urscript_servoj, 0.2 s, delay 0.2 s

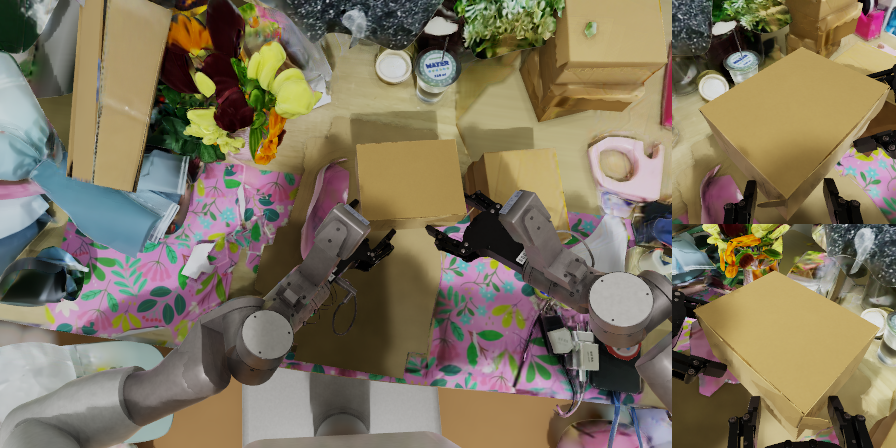R joints -39 67 15 -131 49 19 15, 366 -168 166, 60 64 -48, 73 -68 -1, 61. L joints -21 32 60 -132 -55 45 41, 361 -54 164, 65 -59 -48, -68 -73 -1, 61. Camera 160 4 973, 24 -1 -97, -5 -100 0
servoj([-0.6865, 1.1752, 0.2560, -2.2911, 0.8632, 0.3299, 0.2554]) # right
rq_move(34) # right
servoj([-0.3652, 0.5672, 1.0411, -2.3047, -0.9580, 0.7867, 0.7108]) # left
rq_move(35) # left

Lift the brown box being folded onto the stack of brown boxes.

servoj([-0.8496, 1.0344, 0.6565, -2.2160, 0.8233, 0.3840, 0.5912]) # right
rq_move(40) # right
servoj([-0.4412, 0.2430, 1.0863, -2.1768, -1.0002, 0.9202, 0.8762]) # left
rq_move(39) # left
